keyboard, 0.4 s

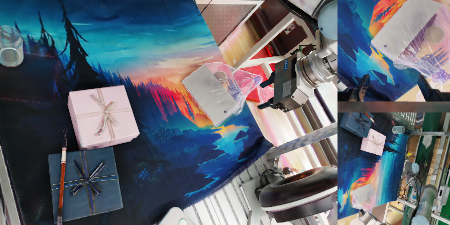R 554 581 411, -18 98 4, 25 1 97, 74. Camera 761, 35 83 43, 92 -39 0

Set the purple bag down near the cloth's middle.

> d34 r6 w56 i1 q8 j1
